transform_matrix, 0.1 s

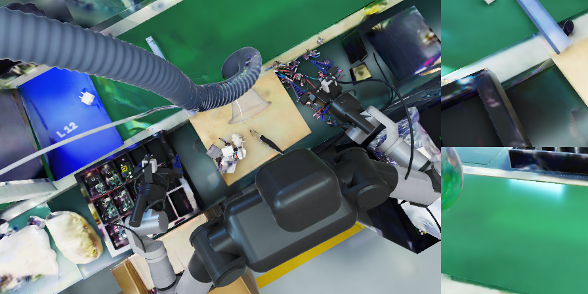R 345 -311 208, 93 28 -25, 29 -96 1, 103. L 312 274 184, 65 -41 -63, -47 -88 9, 103. Camera 208 93 1383, 3 -2 -100, -46 -89 0
right matrix: 0.237 0.289 0.928 0.345 0.081 -0.957 0.277 -0.311 0.968 0.009 -0.250 0.208; gripper: 0.103
left matrix: 0.593 -0.471 0.653 0.312 -0.241 -0.878 -0.414 0.274 0.768 0.088 -0.634 0.184; gripper: 0.103

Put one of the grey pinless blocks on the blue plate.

left matrix: 0.589 -0.634 0.501 0.288 -0.351 -0.760 -0.547 0.243 0.728 0.146 -0.670 0.179
